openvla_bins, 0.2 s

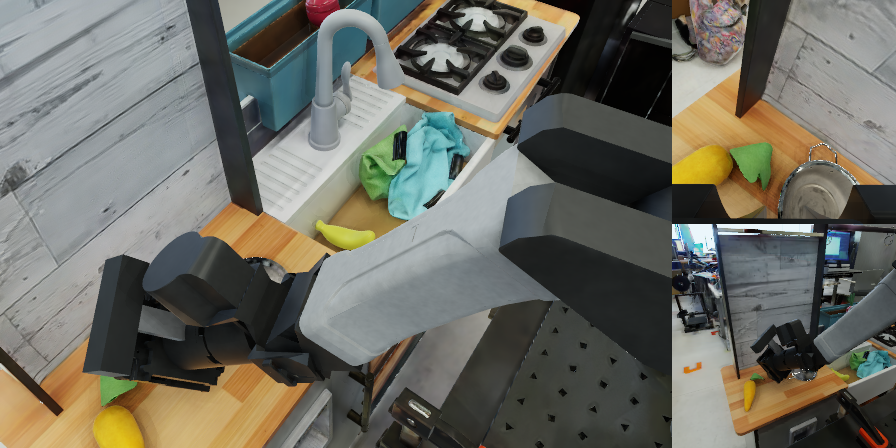R -176 137 606, -78 21 59, 4 -92 39, 32. Camera 603, 0 -62 -78

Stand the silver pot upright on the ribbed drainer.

127 131 132 128 128 128 110
